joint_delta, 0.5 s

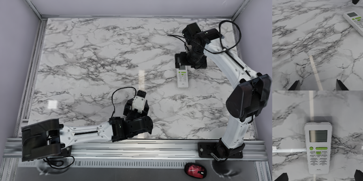R joints 21 121 106 -73 0 21, 389 -250 92, 3 1 -100, 0 -100 -1, 93. L joints -77 113 67 -3 -47 -41, 218 -24 79, 81 -28 -51, -33 -94 0, 49. Camera 20 -7 863, 30 0 -95, 1 -100 0

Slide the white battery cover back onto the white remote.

done
